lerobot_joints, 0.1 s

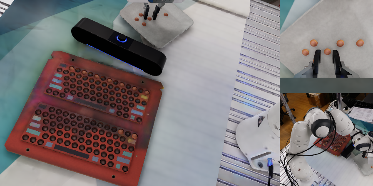R joints -21 28 -12 -126 12 152 64, 457 -310 24, 0 1 -100, -88 -48 0, 24. Camera 385 415 733, 1 -50 -87, -93 -31 18
{"j1.pos": -21.1, "j2.pos": 27.8, "j3.pos": -12.2, "j4.pos": -125.7, "j5.pos": 11.6, "j6.pos": 152.2, "j7.pos": 63.5, "grip.pos": 30}

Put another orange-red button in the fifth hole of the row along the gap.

{"j1.pos": -21.2, "j2.pos": 28.5, "j3.pos": -12.0, "j4.pos": -126.0, "j5.pos": 11.8, "j6.pos": 153.2, "j7.pos": 63.4, "grip.pos": 28}
